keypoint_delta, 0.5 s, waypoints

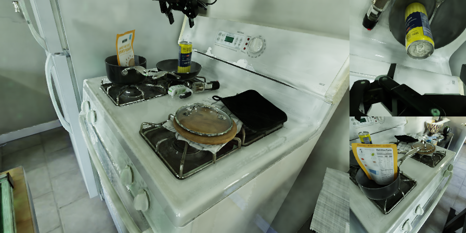R 33 97 814, 27 87 41, -82 -2 58, 88. Camera 353, 3 53 85, 100 -5 0

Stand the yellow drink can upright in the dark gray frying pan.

R498508498496502497504505492
